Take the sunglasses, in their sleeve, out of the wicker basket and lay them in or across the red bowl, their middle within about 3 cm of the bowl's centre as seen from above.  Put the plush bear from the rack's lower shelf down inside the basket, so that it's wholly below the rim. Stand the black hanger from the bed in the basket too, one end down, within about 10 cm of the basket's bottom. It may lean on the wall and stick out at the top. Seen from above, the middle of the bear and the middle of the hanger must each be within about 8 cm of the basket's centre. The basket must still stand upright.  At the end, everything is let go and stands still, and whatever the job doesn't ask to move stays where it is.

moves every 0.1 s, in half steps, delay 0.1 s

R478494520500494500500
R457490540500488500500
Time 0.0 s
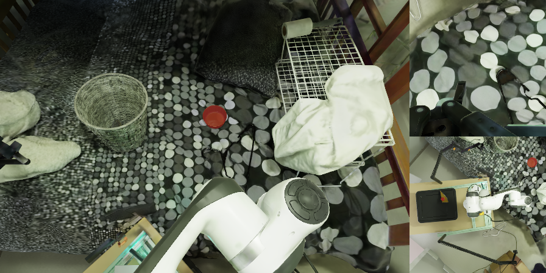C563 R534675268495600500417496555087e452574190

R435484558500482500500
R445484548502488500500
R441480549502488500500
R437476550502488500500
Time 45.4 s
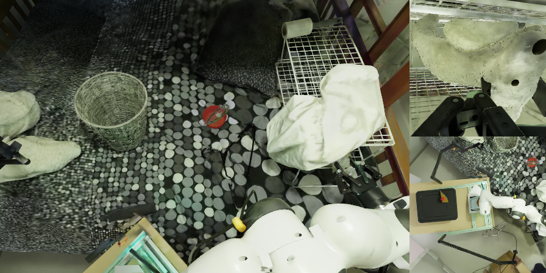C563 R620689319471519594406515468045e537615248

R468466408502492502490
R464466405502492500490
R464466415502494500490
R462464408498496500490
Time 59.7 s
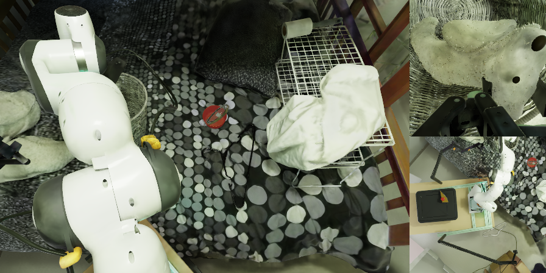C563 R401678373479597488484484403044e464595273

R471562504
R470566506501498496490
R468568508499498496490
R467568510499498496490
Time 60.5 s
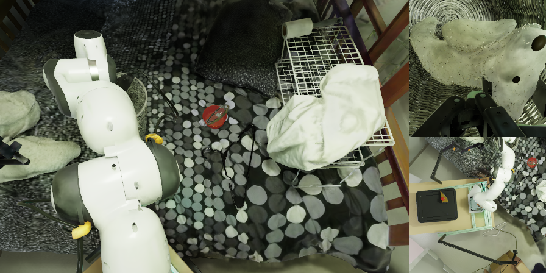C563 R401700373480596480483476404043e462606280

R462530506500496498490
R462524505500496498490
R465520503498496498490
R469514500
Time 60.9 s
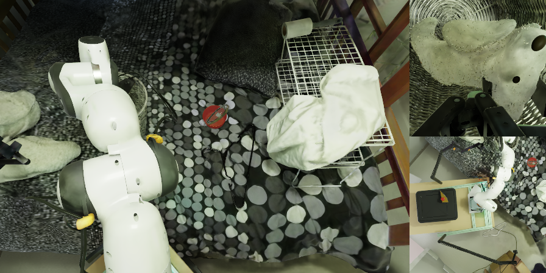C563 R399706374479595478483474405043e461610283

R469512500
R470514498
R470514496499494496490
R470516496498494498490
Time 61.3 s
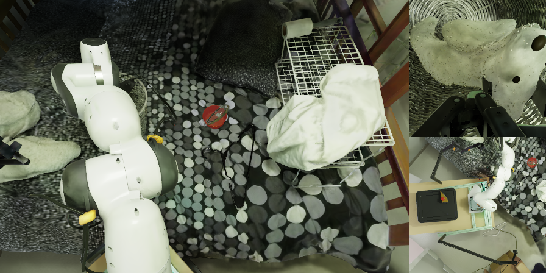C563 R398708375479595476483473405043e460613285

R472514496
R472510498
R472504496501494496490
R472502496503494496490
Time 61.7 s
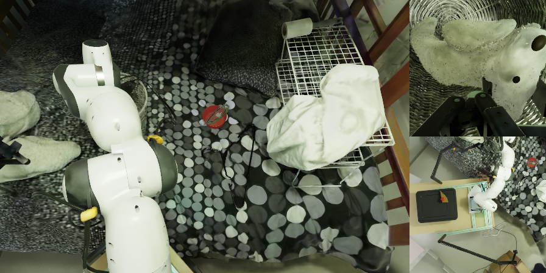C563 R398710375478594475483471406043e460615285

R473500494503494496490
R473500494503494496490
R475500495
R480500496
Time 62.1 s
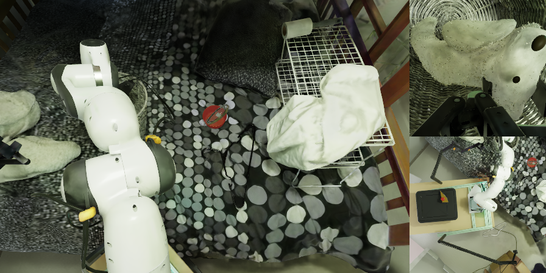C563 R397710375480595475484472405043e458616285

R489502496
R496502497
hold
hold
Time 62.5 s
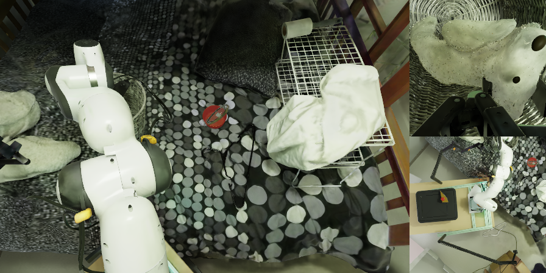C563 R394710374481595476486473405043e457616285

hold
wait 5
R502502498500502502520
R502500498500502502520
R500500498500502502520
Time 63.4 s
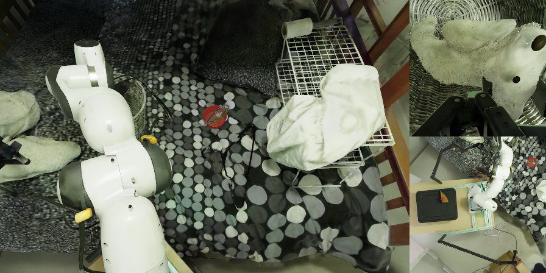C563 R395710374481595476485473405046e457616285

R500500498500500500514
R496496499500500500505
R494492499
R496492499
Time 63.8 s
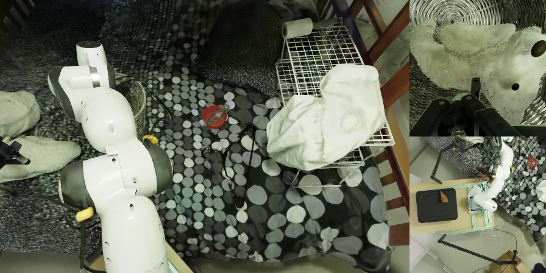C563 R395711374481595475485472405063e457617286

R498492502
R500494502
R502494502
R502494502
R502494502
R502494500
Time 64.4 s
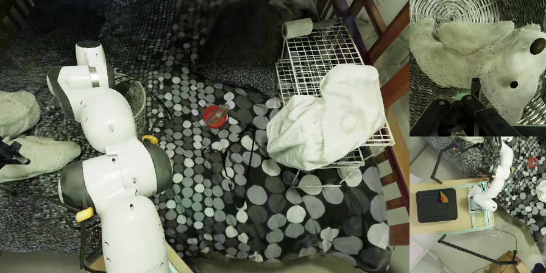C563 R395711374480595475485472405063e457617286

hold
hold
hold
hold
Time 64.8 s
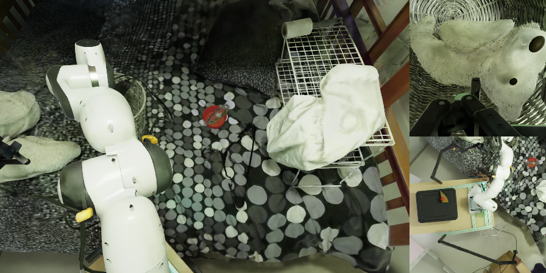C563 R395710374481595475485472405063e457616285

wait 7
R504480499504500499500
R508458500508500500500
R512434500513502498500
R516418499515502499500
R517406497516502499500
R517402495518502502500
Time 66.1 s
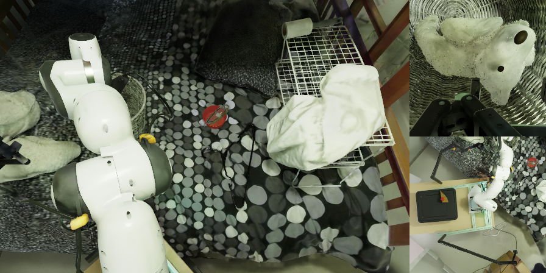C563 R395703375482596478485476404063e457612283

R518398491518502502500
R517394489516504503500
R523400488514510501500
R527406489510516500500
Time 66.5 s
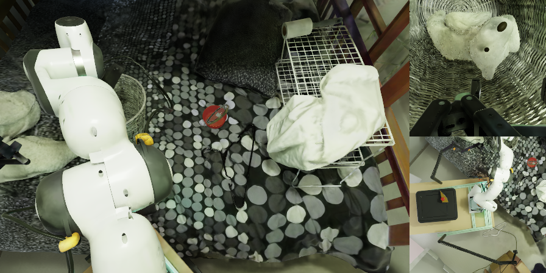C563 R398685375482597487483484403063e460600276

R535428491507522497500
R538446494501528496500
R544464493497534493505
R546476493493538493505
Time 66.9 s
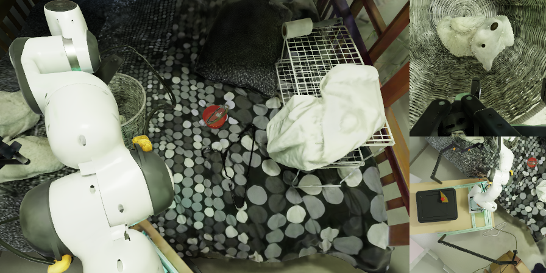C563 R402672374482598492472487405063e461593270

R546484495491538492508
R542488496491536494500
R535490497493532494500
R523494499495522497500
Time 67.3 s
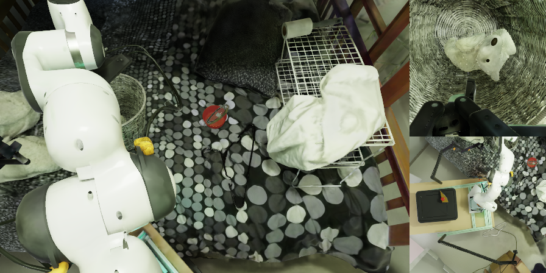C563 R409669374485599492453486413072e462591268

R517494497495518497500
R515496497496516497500
R515494499496516497500
R516494501496516497500
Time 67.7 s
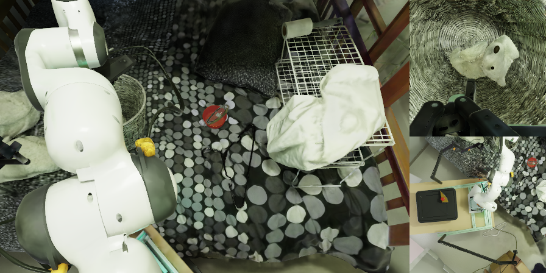C563 R412668374486599491444485418072e463590268

R516494499495518497500
R514494501496516499500
R508496502498510500500
R502496502
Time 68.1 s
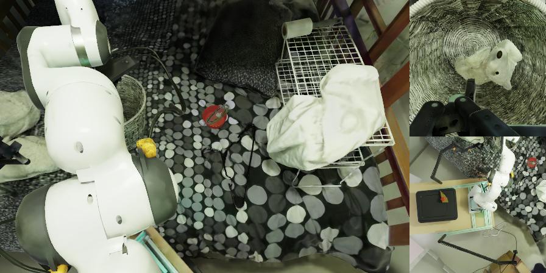C563 R415668374487599490438484423072e463590267

hold
hold
hold
hold
